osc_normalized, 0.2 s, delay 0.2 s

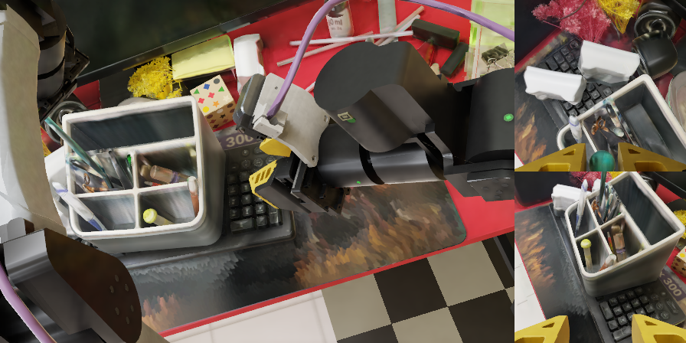R 191 97 260, 46 77 -45, 86 -51 2, 29. L 353 337 283, 31 51 -80, 74 -66 -13, 12. Camera -110 45 735, 53 11 -84, -21 -94 -26

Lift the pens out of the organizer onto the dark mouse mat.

[0.000, 0.000, 0.000, 0.000, 0.000, 0.000, 0.40, -0.029, -0.034, -0.028, 0.031, 0.018, -0.011, 1.00]
